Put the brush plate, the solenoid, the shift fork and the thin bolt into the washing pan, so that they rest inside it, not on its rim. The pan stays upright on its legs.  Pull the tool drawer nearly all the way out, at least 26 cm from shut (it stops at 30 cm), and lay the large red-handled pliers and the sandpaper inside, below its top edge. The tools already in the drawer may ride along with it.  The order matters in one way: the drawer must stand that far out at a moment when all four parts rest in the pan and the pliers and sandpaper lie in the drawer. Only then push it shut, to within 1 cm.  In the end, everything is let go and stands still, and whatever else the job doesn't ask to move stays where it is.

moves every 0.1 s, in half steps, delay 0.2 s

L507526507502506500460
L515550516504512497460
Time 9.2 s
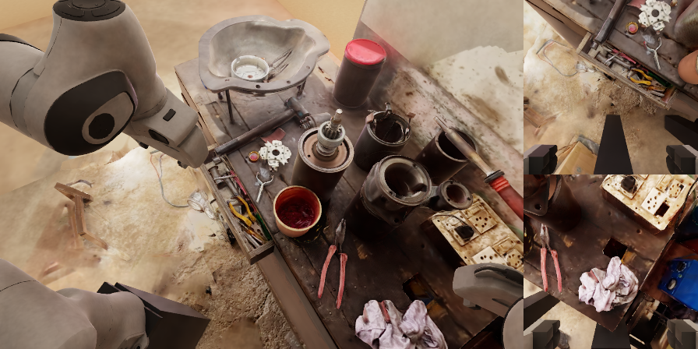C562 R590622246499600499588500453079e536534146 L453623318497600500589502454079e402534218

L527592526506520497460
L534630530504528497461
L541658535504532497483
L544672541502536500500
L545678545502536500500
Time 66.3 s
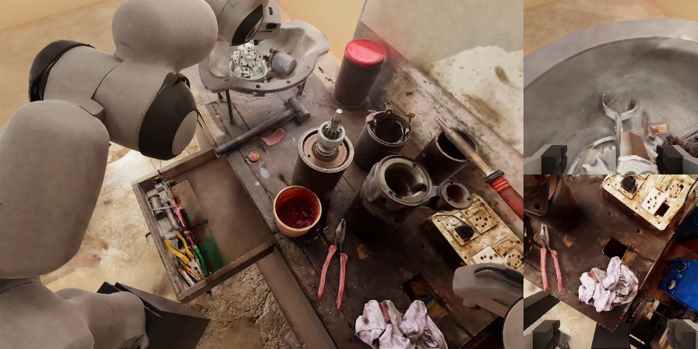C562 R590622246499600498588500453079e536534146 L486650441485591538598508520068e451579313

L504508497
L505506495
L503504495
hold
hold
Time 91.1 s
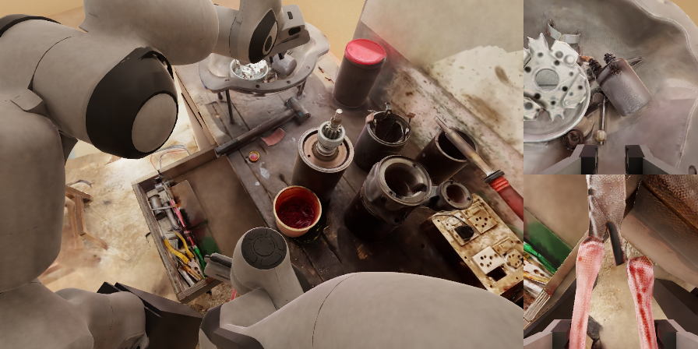C562 R490686269486599493594511469056e538544221 L512647418520593531595474519020e450563303

R429570643502482502490
R433572636504480499490
R446570616506480499490
R453568600506482499490
R465560576506482497490
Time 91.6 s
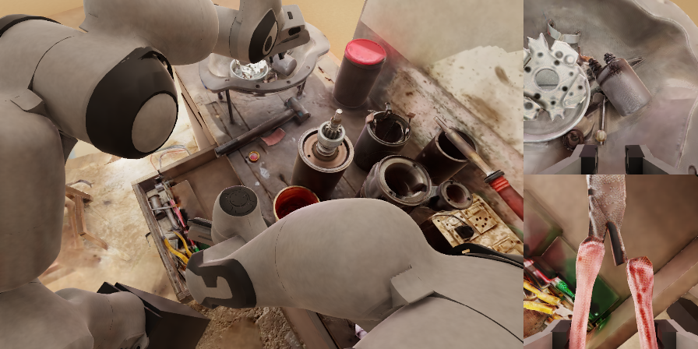C562 R477697293482598494596516477056e534561237 L512647418520593531595474519020e450563303

R474554558506484497490
R481548540507486495490
R487544529507486495490
R489544520509486496490
R490542514509488496490
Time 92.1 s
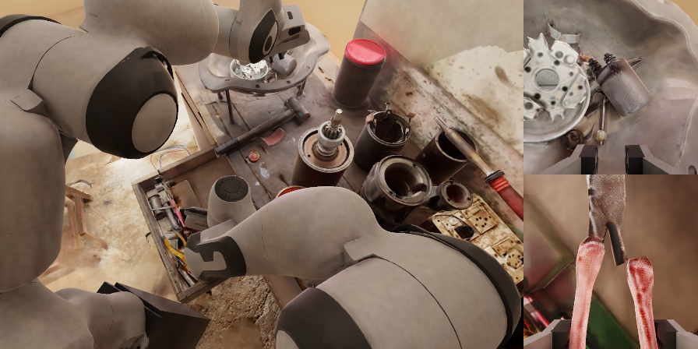C562 R472709303481598495597518483056e530575245 L512647418520593531595474519020e450563303

R492544512509490496490
R492542510508492497490
R492536510506492497490
R492528510506494497490
R492514512506494497490
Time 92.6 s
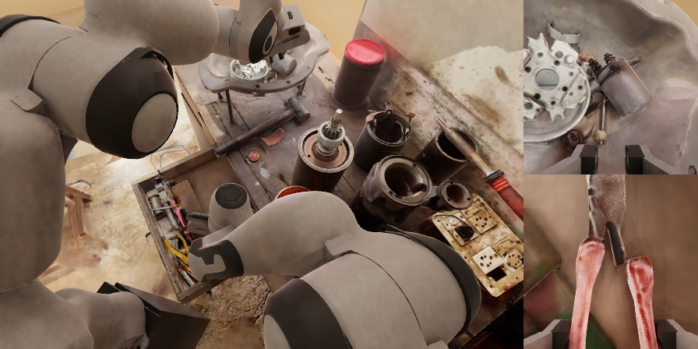C562 R471718303481598497597518486056e528581247 L512647418520593531595474519020e450563303

R494504513505494495490
R496498511505494495516
R496498509505494495516
R497498507503494495516
R499498504503494495500
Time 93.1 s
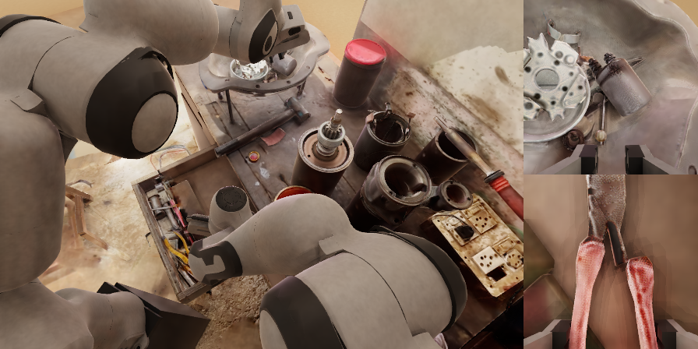C562 R471720304481598498597519487069e528584248 L512647418520593531595474519020e450563303

R500502500501496496500
hold
hold
hold
hold
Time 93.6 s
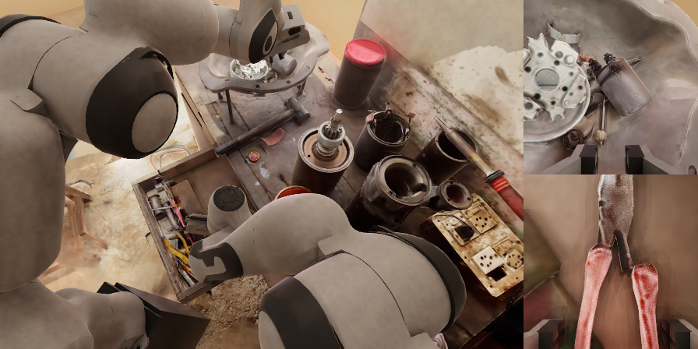C562 R470720305482598499598518491072e527584248 L512647418520593531595474519020e450563303

hold
hold
hold
R500488502 L509490472499494504521
R502474500 L518478444496488511521
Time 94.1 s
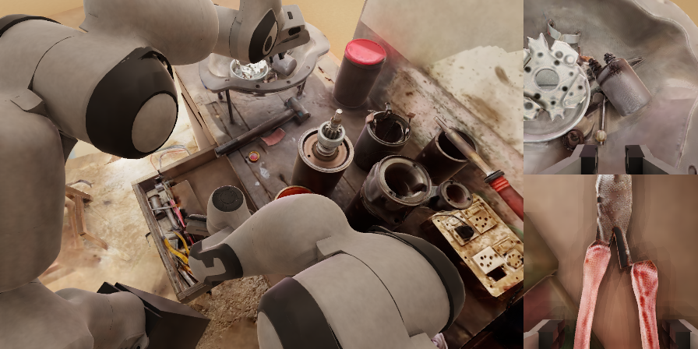C562 R470720305483598499598517490072e527584248 L512647418520593531595474519020e451562302

R504462499 L534470396491480518511
R506452497 L541464358489474526500
R507440495 L540488342491470528500
R509432492 L532512344493468528500
R511422484498500500506 L513562380494470523500
